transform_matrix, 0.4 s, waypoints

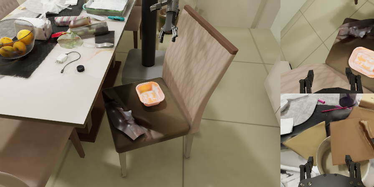R 461 -217 143, 79 13 -60, 15 -99 -1, 72. L -176 679 132, 5 71 -71, 77 -48 -43, 72. Camera -183 1629 710, 11 -69 -72, -99 -15 -1
right matrix: 0.598 0.152 0.787 0.461 0.081 -0.988 0.130 -0.217 0.797 -0.014 -0.604 0.143; gripper: 0.072
left matrix: 0.640 0.767 0.049 -0.176 0.521 -0.480 0.706 0.679 0.565 -0.426 -0.706 0.132; gripper: 0.072

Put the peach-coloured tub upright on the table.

left matrix: 0.739 0.670 0.070 -0.120 0.502 -0.617 0.606 0.687 0.449 -0.413 -0.793 0.004
